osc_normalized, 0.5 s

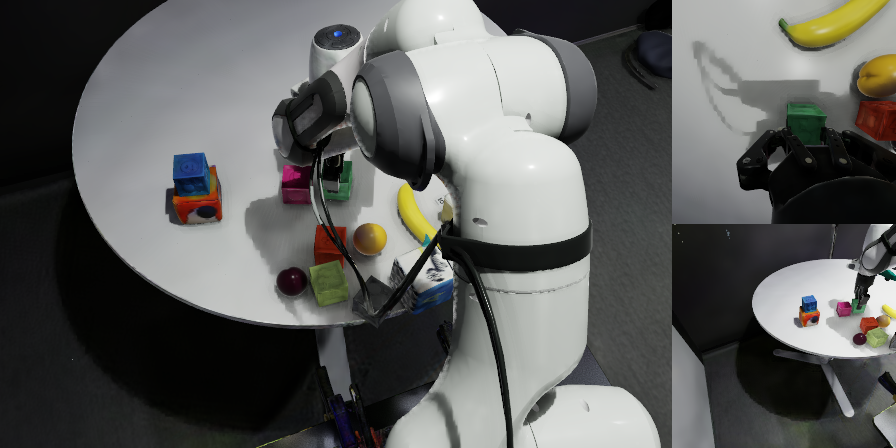R 614 -44 39, 1 0 -100, -89 46 0, 47. Camera -75 213 1025, 50 -19 -84, -35 -94 0

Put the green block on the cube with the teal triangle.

[-0.286, -0.411, 0.312, 0.003, 0.005, -0.472, 0.85]
